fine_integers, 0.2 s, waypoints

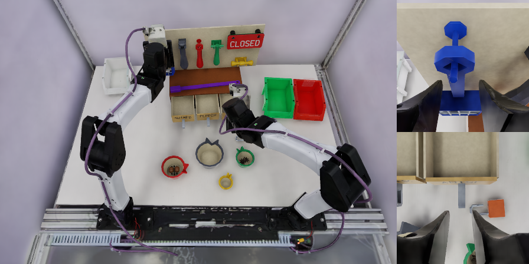R 333 -96 139, 76 5 -65, 6 -100 -1, 30. L 563 177 266, 98 5 -20, 5 -100 1, 45. Camera -166 14 957, 49 3 -87, 1 -100 -3
33282,-9597,13948,-28202,-754,-12975,2968,56297,17683,26630,-24140,-775,-19754,4464

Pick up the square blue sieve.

33283,-9596,13951,-28199,-738,-12972,2982,56223,17886,25744,-24335,-700,-19403,4474
